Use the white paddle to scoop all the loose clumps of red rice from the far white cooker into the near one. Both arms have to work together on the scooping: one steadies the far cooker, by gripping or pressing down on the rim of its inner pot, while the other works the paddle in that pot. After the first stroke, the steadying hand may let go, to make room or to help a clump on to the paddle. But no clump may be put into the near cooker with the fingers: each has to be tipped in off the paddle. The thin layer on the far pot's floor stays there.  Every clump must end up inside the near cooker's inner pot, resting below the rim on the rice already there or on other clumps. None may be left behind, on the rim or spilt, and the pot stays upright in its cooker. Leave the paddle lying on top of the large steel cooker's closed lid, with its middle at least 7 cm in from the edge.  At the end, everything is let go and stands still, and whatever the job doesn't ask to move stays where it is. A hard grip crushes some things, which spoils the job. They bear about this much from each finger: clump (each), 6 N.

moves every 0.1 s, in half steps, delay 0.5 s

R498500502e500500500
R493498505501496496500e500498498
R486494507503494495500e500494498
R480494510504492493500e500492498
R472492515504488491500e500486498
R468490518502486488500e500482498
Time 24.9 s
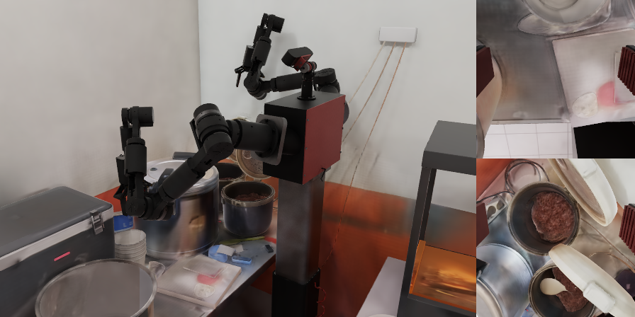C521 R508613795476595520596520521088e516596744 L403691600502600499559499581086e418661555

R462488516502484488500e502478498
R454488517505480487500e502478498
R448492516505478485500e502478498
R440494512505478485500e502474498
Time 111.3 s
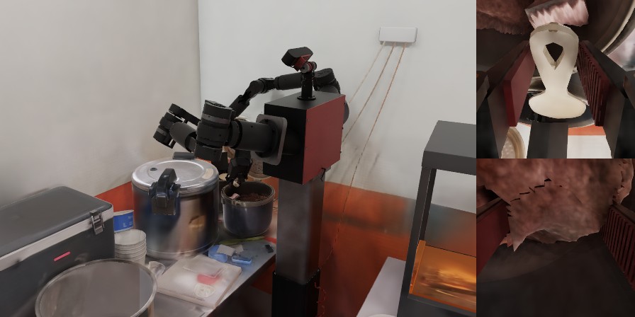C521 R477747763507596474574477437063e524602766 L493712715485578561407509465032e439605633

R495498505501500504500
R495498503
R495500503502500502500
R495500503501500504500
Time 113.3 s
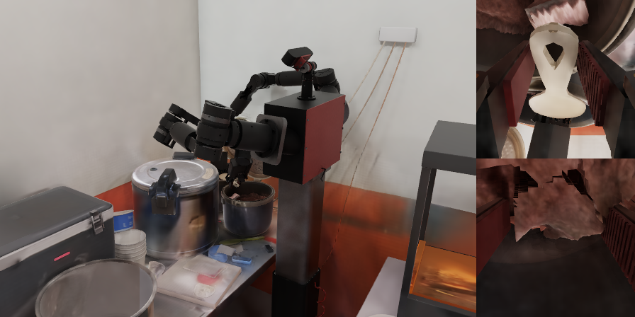C521 R471746766496597478575488435063e525595768 L493712715485578561407509465032e439605633

R504504501504506501500
R504504501504506501500
R504504503506506501500
R504502503506506501500
R504502501504506501500
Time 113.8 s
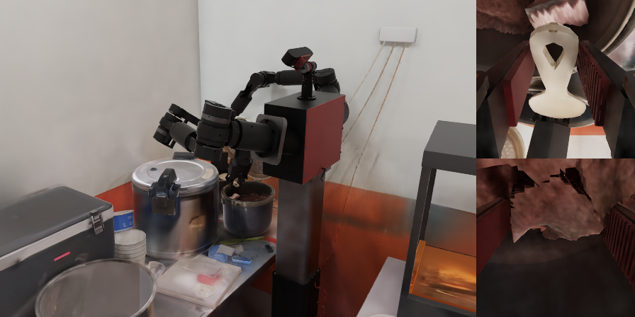C521 R471746766494598481573491432063e525593768 L493712715485578561407509465032e439605633

R504504501504504501500
hold
hold
hold
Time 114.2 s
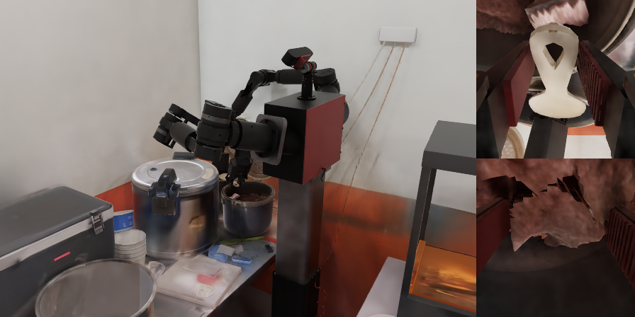C521 R472747767493598484570494429063e525592767 L493712715485578561407509465032e439605633

hold
R500498500500502500486
R500498500500502500486
R500500500500500500489
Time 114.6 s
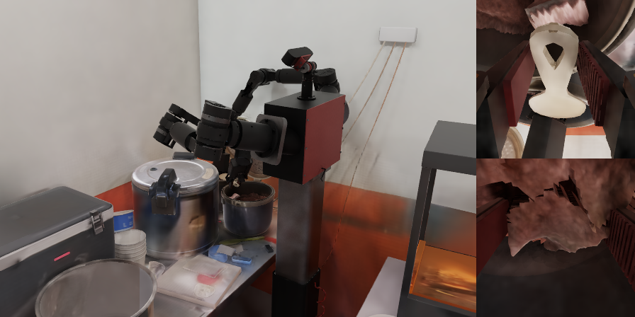C521 R473748767492599486568495427064e524590767 L493712715485578561407509465032e439605633

hold
hold
hold
R500488500
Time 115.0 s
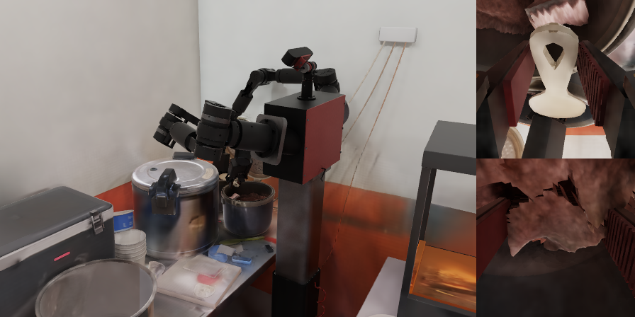C521 R473748767492599486568495427055e524590767 L493712715485578561407509465032e439605633

R500476502
R498478500
R498490502
hold
hold
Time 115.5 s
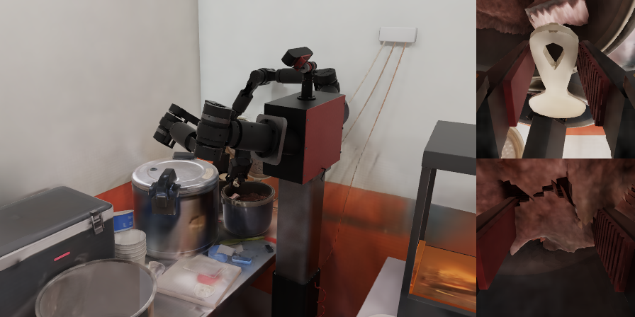C521 R473747766492599486568495427049e524590766 L493712715485578561407509465032e439605633

hold
R500486500
R502476502
R499470504500498500500
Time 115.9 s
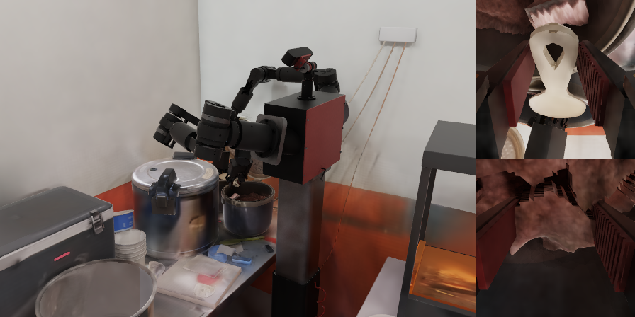C521 R472744766492599486568496427049e525587766 L493712715485578561407509465032e439605633

R502470502
R500470502500498500500
R500470502500496498500
R499476504
R499476504500496500500
R501472504500494500500
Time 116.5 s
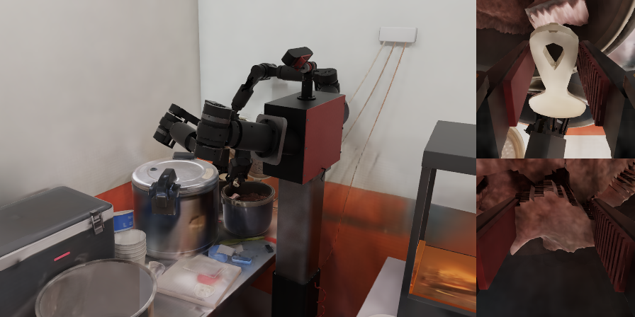C521 R472740767492599486568495427049e525583766 L493712715485578561407509465032e439605633

R503470507500492498500
R501472506498492498500
R501472506498492498500 Le495510497
R501470506500492498500 Le493510494
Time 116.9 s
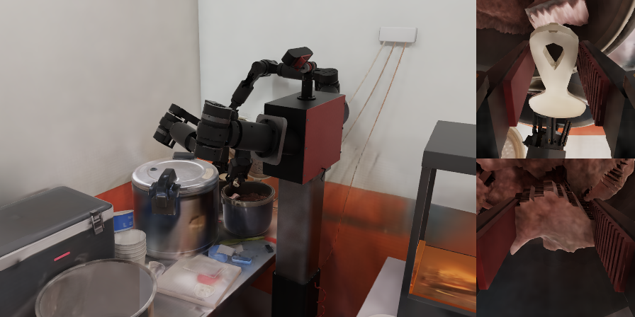C521 R472734767493599486570495428049e526579766 L493712715485578561407509465032e439605633

R499470506500492498500
R499480506500494500500
R500480500500494500500
R499474496500492498500
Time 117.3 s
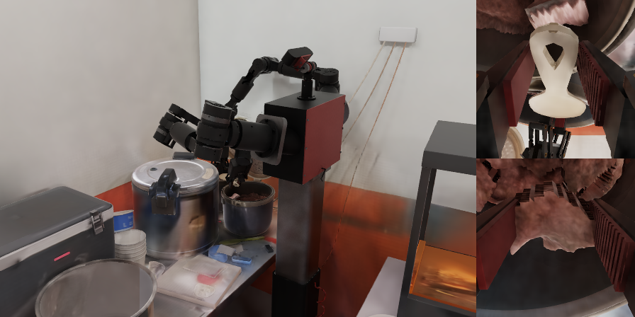C521 R473729768495599485573493432049e527576766 L493712715485578561407509465032e439605633

R497470493500492498500
R497472495500492498500
R499472494500490498500
R497472493500490498500
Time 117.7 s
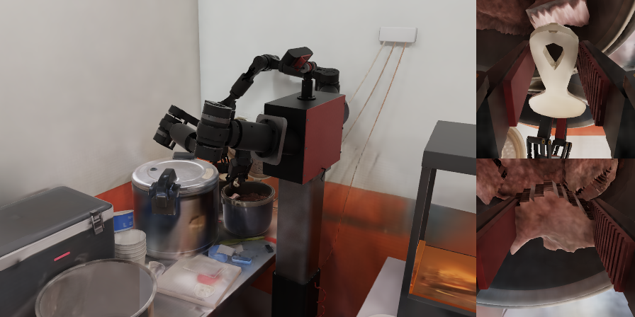C521 R473723769497599485577493436049e528573766 L493712715485578561407509465032e438606633

R497470493500492498500
R498482498
R497482493500494498500
R498478489498492498500
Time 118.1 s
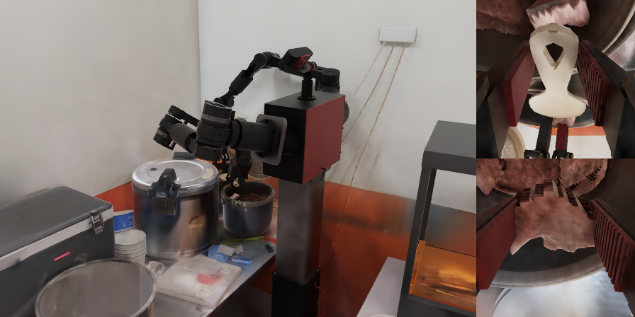C521 R474718768500599485580491441049e529570765 L493712715485578561407509465032e438606633

R496474489500492500500 Le495510495
R496474489500492498500 Le493510494
R497472487500492498500
R497474487500492498500
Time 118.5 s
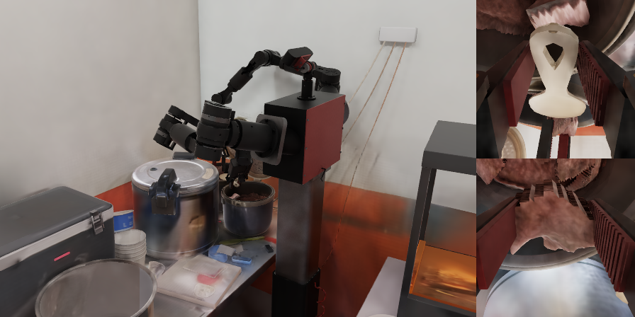C521 R474713767502599485583490445049e529567763 L493712715485578561407509465032e438607633

R497472487500492498500
R498480489
R497490495 L494500511
L489502522
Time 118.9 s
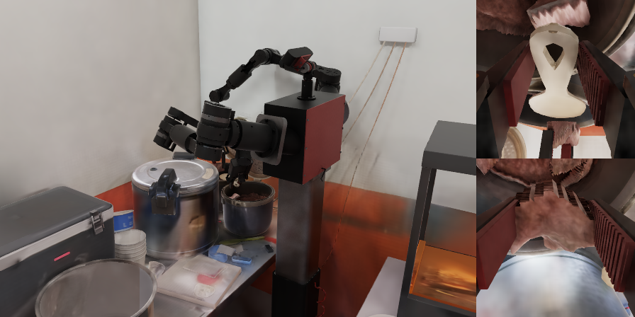C521 R473708765504599485586489450049e529565761 L493712715485578561407509466032e438607632

L488502526
L486500526
L486500526
L486500526
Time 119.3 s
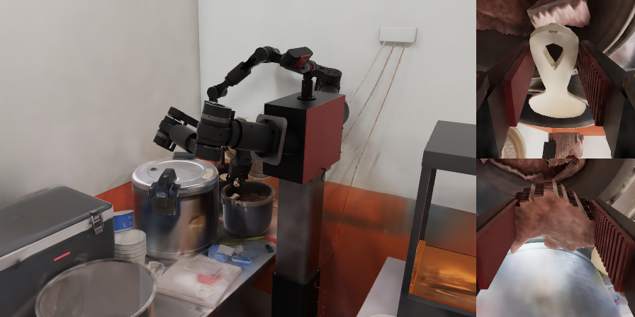C521 R473703762506599485588488453049e529563759 L493712716485578561406509466032e438608632

L492500517e496510497
R500500498 L492502517502500500490e498510498
R503502496 L491504523
R503502496 L488502526
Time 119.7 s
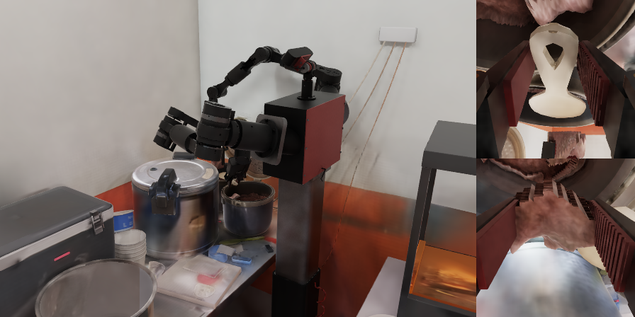C521 R473703762506599486588488453049e529563759 L491713721485578561406509466032e438608632

R503502496 L486500526
R501502496 L489500524
R501500496 L490500520
R503500496 L492502517502500500490
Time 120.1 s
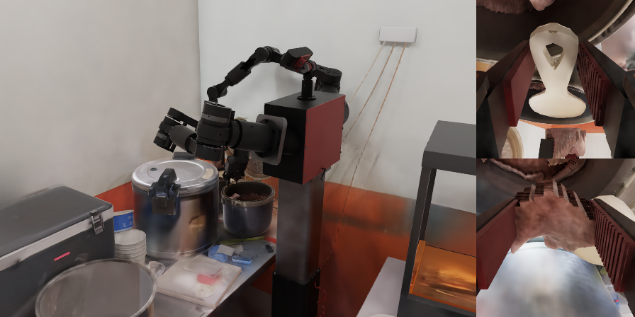C521 R473703762506599486588488453049e529563759 L489712725485577562407509466032e438608632

L492500517
L493498515
L493498513
L493498513
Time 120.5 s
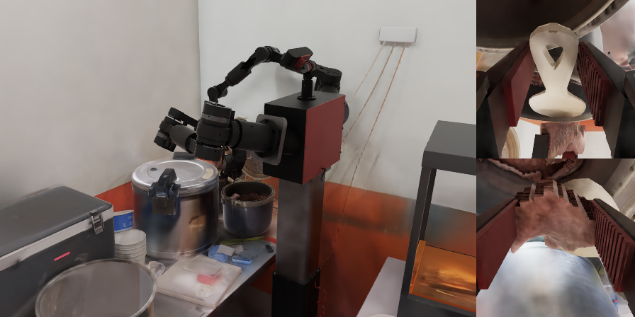C521 R473703761506599485588488454049e529563759 L486713730485577562407509466032e438608632

L493498513
L496498511
L496500509
L496500507
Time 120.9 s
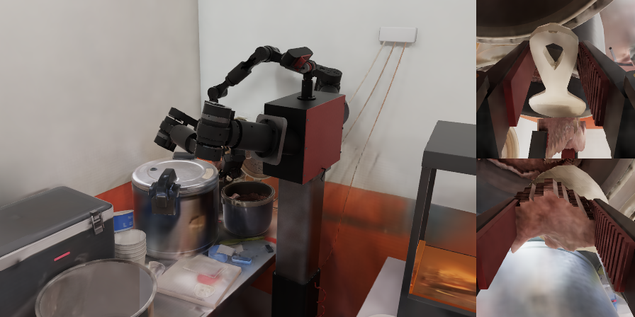C521 R474703761506599485588488454049e529562759 L484712734485576563407510466032e439608633

L496498507
L497498505
L497500505
L497500505
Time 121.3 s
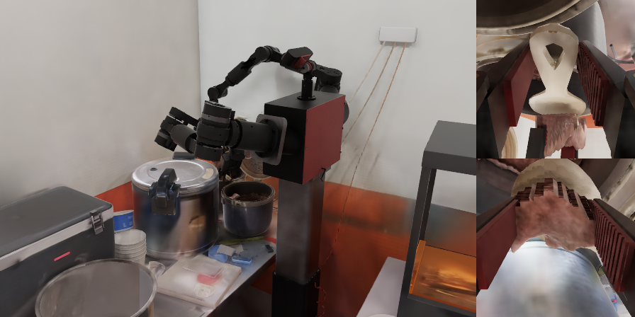C521 R474703761506599485588488454049e529562759 L483712736485576563407510466032e439608633

L497498505
L499500504
L499500504
L499500504
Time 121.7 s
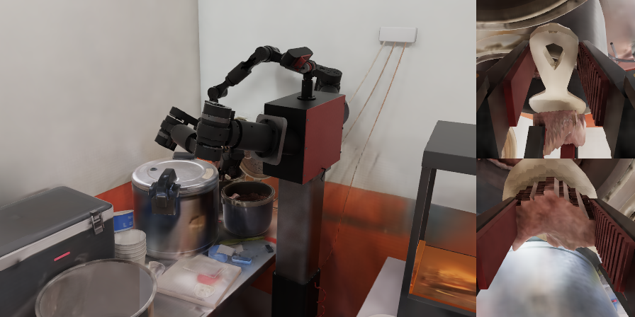C521 R474703761506599485588488454049e529562759 L483712737485576563407510466032e439607633

L497500504
L497500504
L497500505502500500490
L497500505
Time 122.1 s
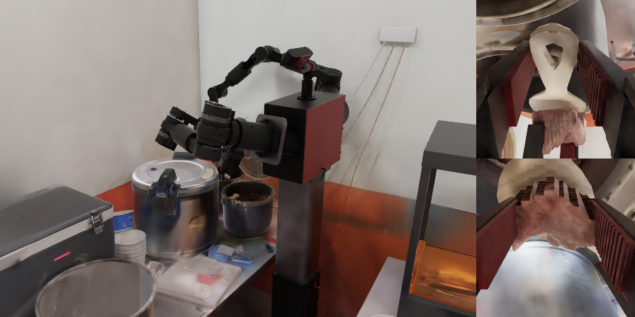C521 R474703761506599485588488454049e529562759 L482712738485576563407510466032e440607633

L499500504
L497500504
hold
hold
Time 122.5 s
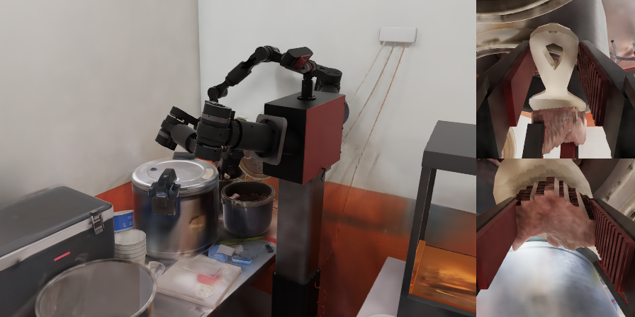C521 R474703761506599485588488454049e529562759 L482711739485576563407510466032e440607633

hold
hold
hold
R500498500498500500525
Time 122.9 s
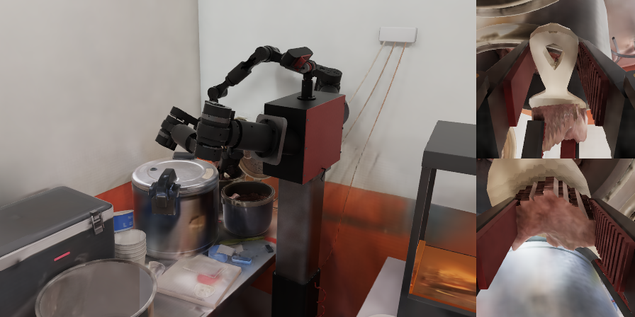C521 R474703761506599485588488454049e529562759 L481711740485576564407510466032e440607633

R500496500500498500525
R500486500500500500519
R500474500500500500505
R498476500
R498476500
R500472500
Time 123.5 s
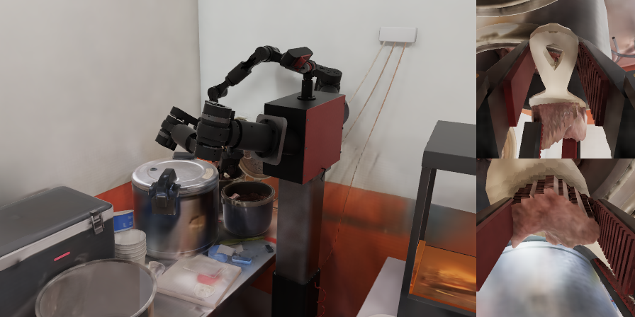C521 R474703761506599485588488454062e529562759 L481711740485576564406510466032e440607633

R500470500
R500480500
R500492500 L506498491
L514498481498502500490
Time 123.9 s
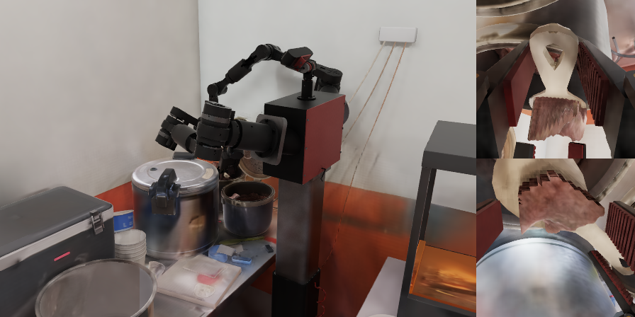C521 R473699761506599486588488454073e530560758 L481711740485576564406510466032e440607633

L516496475
L516496475496502497490
L513496476
R500500502 L513494476
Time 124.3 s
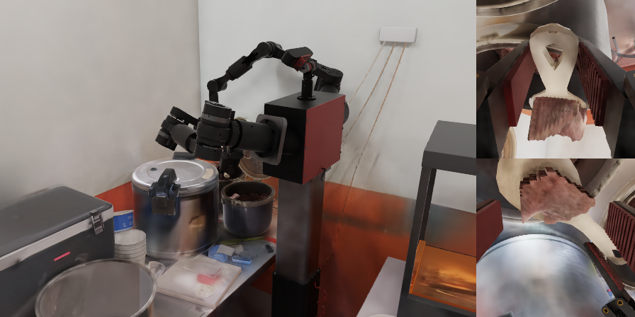C521 R473695761506599486588488454073e532557758 L481711740484576563407509466032e440607633

L516496475498502500490
R500500500500498500500 L516496475
R498500502500494500500 L513496476496502499490
R497500504500492500500 L516496475
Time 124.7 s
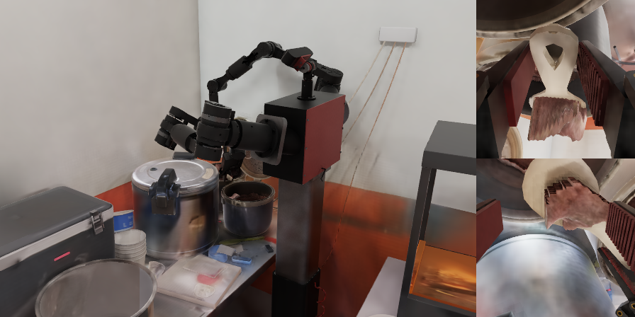C521 R473695761506599486588488454073e532557758 L485711735486577562406510467032e439607633

R497502505502492500500 L515494477498500498490
R499502506502492500500 L516496475496502497490
R499500504502492500500 L515496477
R497500505502492500500 L515496477
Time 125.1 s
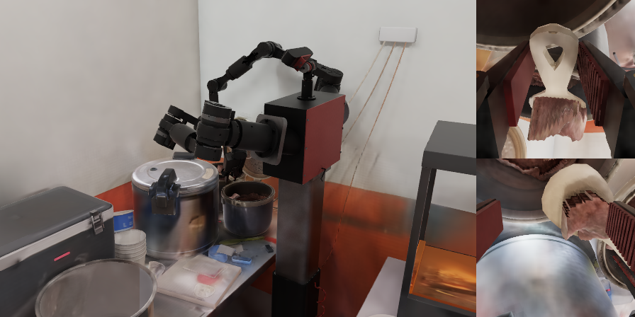C521 R473694761506599486588488455073e532557758 L488711730487578561406510468032e438606632

R497500505502490500500 L516496475498502500490
R497500505502490500500 L515496477496502499490
R497502504500490500500 L513496476e493506494
R497502504500490500500 L515496477498502498490e491508494
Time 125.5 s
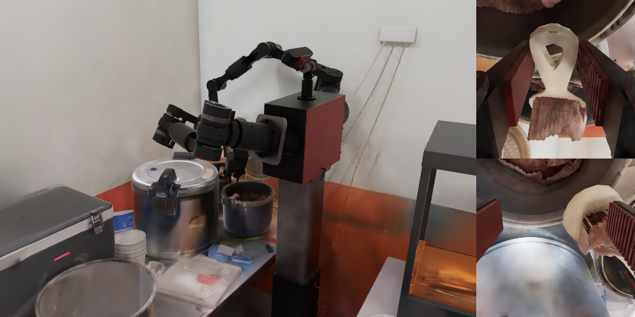C521 R473695763507599487591489460073e531558758 L492710724489580559405510469032e437605632

R497502505502490500500 L518498473
R497500505502490502500 L513496476496502499490
R497500505502488502500 L515498477495504497490
R497500505502488500500 L515498477495504497490
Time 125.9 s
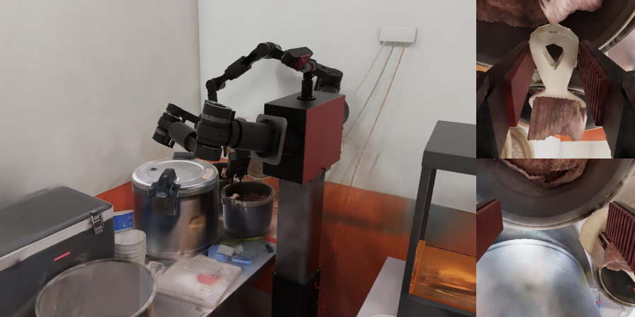C521 R473694764507599489593490466073e531558758 L494709720490581558405510469032e437604632

R494500507502488500500 L516500475495504497490
R494500509502486500500 L517500477493506494490
R496502507502486500500 L517500477491506494490
R497502505502488500500 L514500481493504494490e489510492
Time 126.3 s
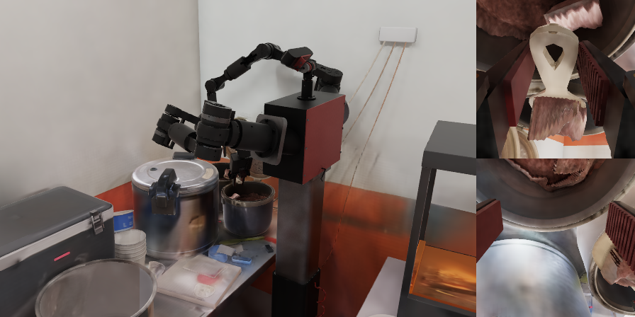C521 R472695765507599490596491473073e530559757 L497709714492582556405510471032e436605631

R496502507504486501500 L516504481491508494490e488510491
R494502509504482501500 L519510479486510491490
R493510513504474501500 L518508481484510488490
R493516515506468501500 L516506483484510488490
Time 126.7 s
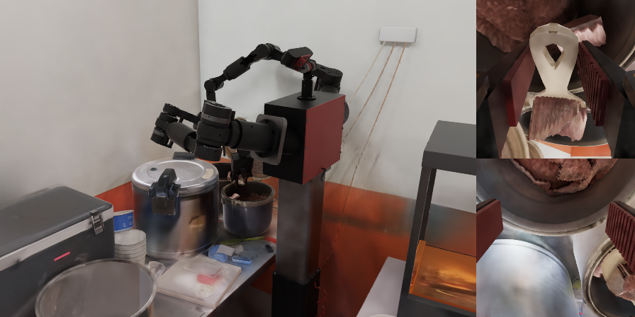C521 R471695767507599493598491482073e530559757 L501709709496585552404512474032e434604630

R495522515506468501500 L513508484484508488490
R495524515505466503500 L513510484484506488490
R496516509504480503500 L506506491491504492490
R496514507504480501500 L506506493491504492490
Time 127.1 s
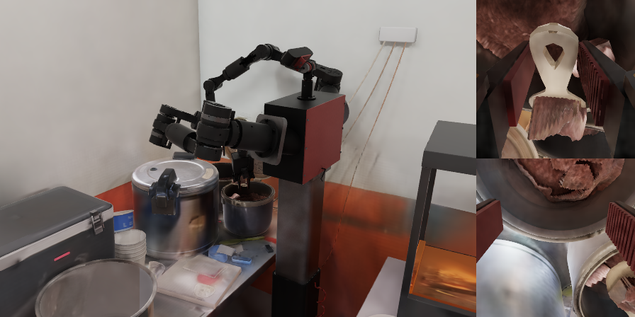C521 R470695768508600496600492495073e529560756 L505711704505589545403515480032e432604629

R495518513506470501500 L508508489486506491490
R496514509504480501500 L506506493489502494490
R496516509502480500500 L503506495489502494490e498516498
R495522513504470501500 L504508491486506491490e498524498
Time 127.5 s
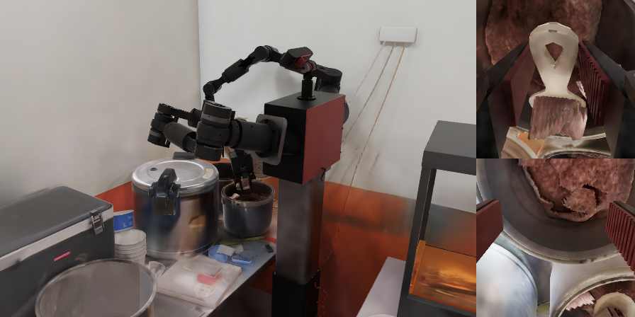C521 R469699772506600502598494518073e528562756 L508712701514593534403520485032e430603628

R498516510504480501500 L506506493489500492490
R498514510504480501500 L504502499489498494490
R493518513506470501500 L502500500483502492490
R496514507504480501500 L500498502489500494490
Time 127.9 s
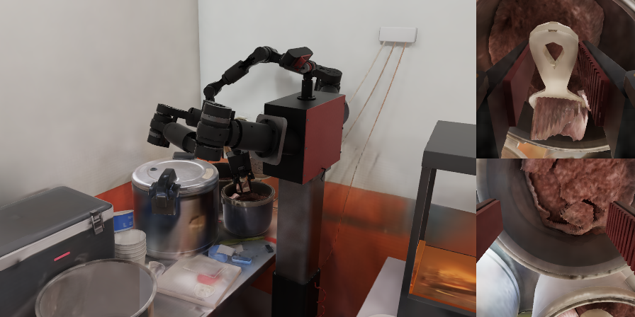C521 R468702774505600505594494534073e528563756 L508713700519594527404523487032e429603627

R496516507504478501500 L502496502487498493490
R495520513504468501500 L500496502483500492490
R498514510502482500500 L504496503489498494490
R498516510504482503500 L504496503491498496490
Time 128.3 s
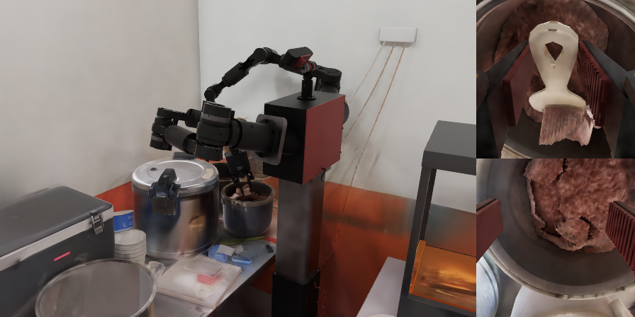C521 R467706777502600509586493551073e527564756 L508715699525595517405527488032e430606628

R495520513505470503500 L500496502487500495490
R498514510504480501500 L502496502491500496490
R496516509504480501500 L502496502493500496490
R493522513506468501500 L500496500491500496490
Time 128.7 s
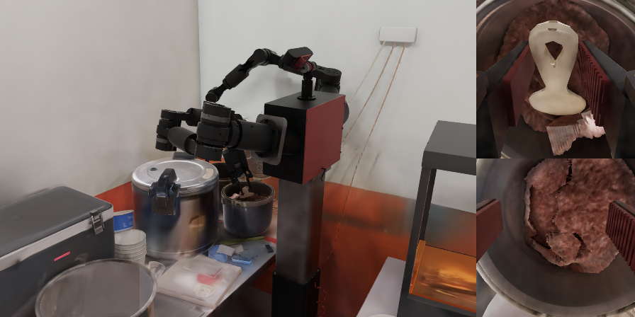C521 R466709778500599512575492566073e527565757 L508714699529595508406530485033e434608630

R498516508502480500500 L500496502495498497490
R499514504502480500500 L502494498
R495520505506468501500 L501492496
R497516504504480501500 L501496496
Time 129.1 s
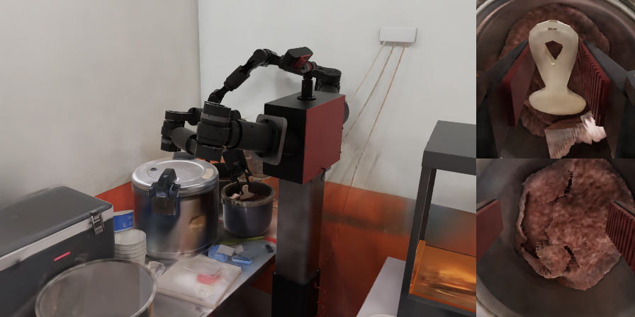C521 R465712781496599515563491577073e527566758 L508713700532595502407532483033e437610631

R500516502502482500500 L499492496
R496518501504474501500 L497488493
R498516502504480501500 L499490496
R498514502504482503500 L499488494
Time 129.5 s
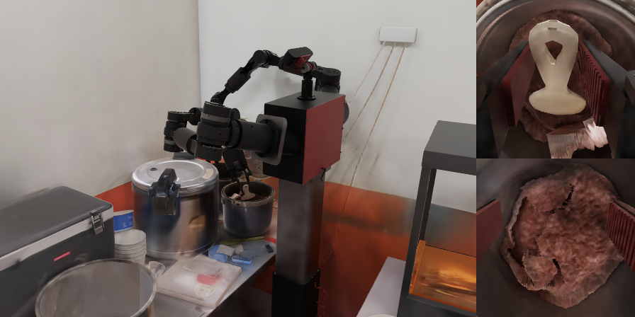C521 R464716783492598517547489587073e527567760 L509713699533594499407533483033e439610632

R498514502504480503500 L498486491
R500514500502482500500 L498486491
R500512500502484500500 L499488494
R498510502502486500500 L499490494
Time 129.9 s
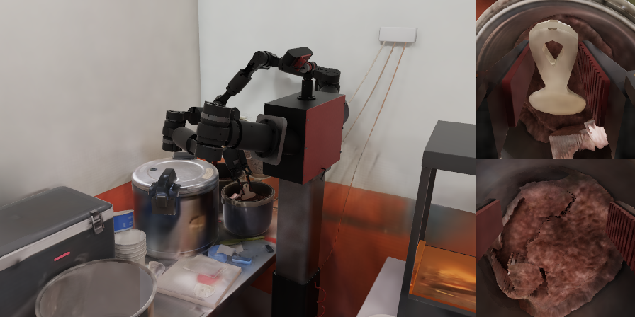C521 R463719783488598518532486594073e527568761 L509711698534594498407533483033e437609632

R498510502502486500500 L499490494
R498510502502488500500 L497490495
R500508500502490500500 L499492496
R500508500502490500500 L499492496
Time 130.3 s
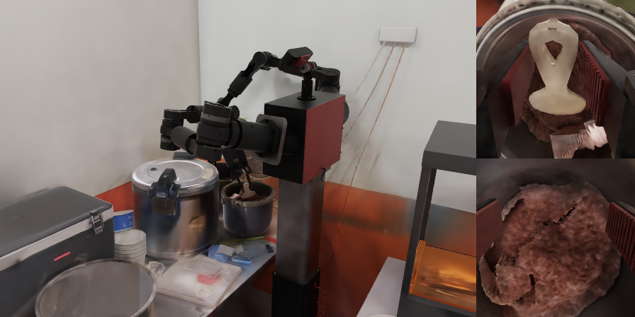C521 R462722783485597519520485597073e527569762 L509709696534594498407533483033e436608631

R498508500502490500500 L499492496
R500506500502492500500 L498494498e498508498
R500506500500494500500 L500496498e498508498
R500506500500494500500 L501496496
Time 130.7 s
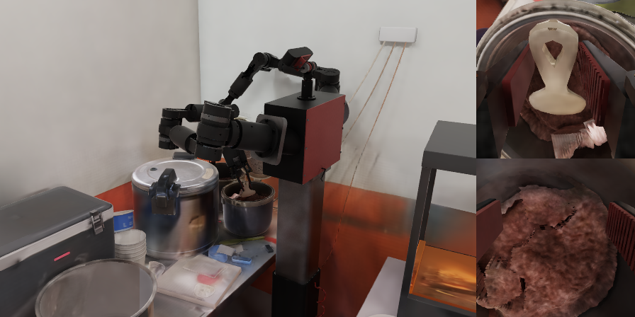C521 R462724784482597518510483598073e528570764 L508707695534594498407533482033e434607630

R500504502502494500500 L501496496
R500504502502494500500 L501496496
R500504500500494500500 L498494498
R498504500500494500500 L498494498
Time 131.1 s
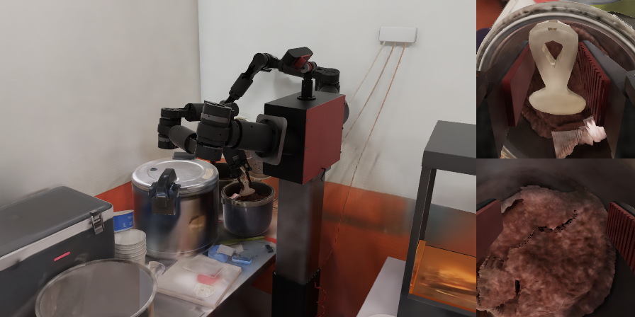C521 R462725783481596518504482598073e528571764 L508705695534594499407533483033e433607630

R500506500502494500500 L498496498
R500506500502494500500 L500496498
R500504500500494500500 L500496498
R500504502500494500500 L498496498
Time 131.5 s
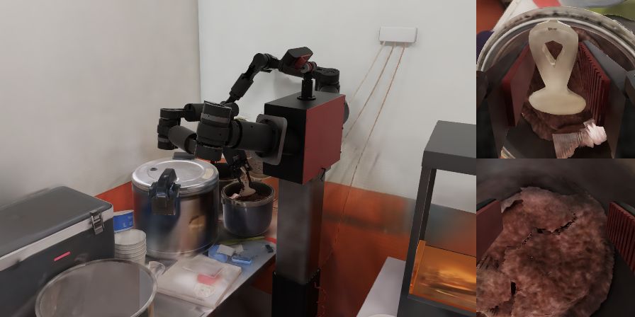C521 R461726784480596518499481598073e528571765 L508705693534594498407533483033e433607629

R500504502502494500500 L498496498
R500504500502494500500 L500494498
L500496498
hold
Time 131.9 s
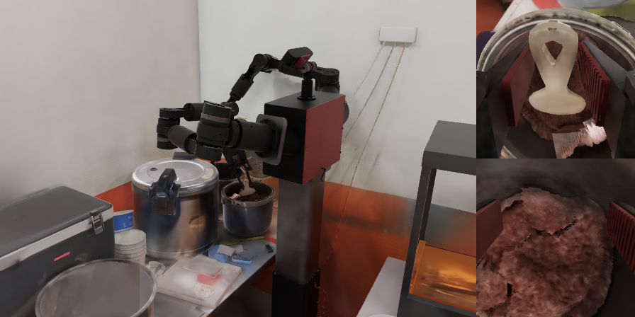C521 R461726784479596518496481598073e528572765 L508704693534594498407533483033e432606629

hold
hold
hold
R502514502500500500491 L500502508509498506490
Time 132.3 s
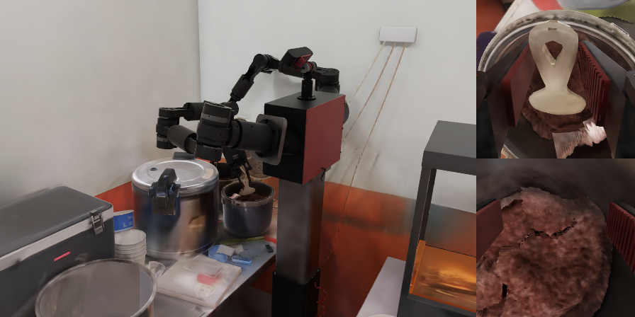C521 R461727784478596518492480598073e528572766 L508703693534594498407533483033e432606629

R504524503500500500491 L501504516518496510490
R505524503500500500492 L499504514518498510490
R504524503 L497504514520498510490
R504528503 L498504518524496513490
R504522503 L499504514518498510490
R502522502 L501504516520500512490
